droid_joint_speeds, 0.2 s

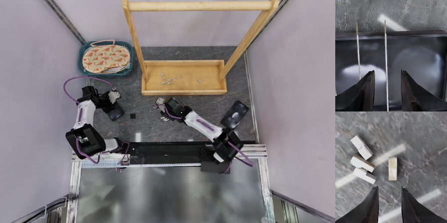R joints 50 103 68 -28 -8 -14, 234 12 53, 17 45 -88, 92 -39 -2, 20. L joints 28 87 52 -48 29 75, 257 380 53, 31 -38 -87, -76 -65 2, 24. Camera 47 10 1004, 21 2 -98, 9 -100 0

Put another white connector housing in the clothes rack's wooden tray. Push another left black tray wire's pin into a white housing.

[0.00, 0.00, 0.00, 0.02, 0.01, 0.00, 0.77, 0.00, 0.00, 0.00, 0.00, 0.00, 0.00, 0.72]
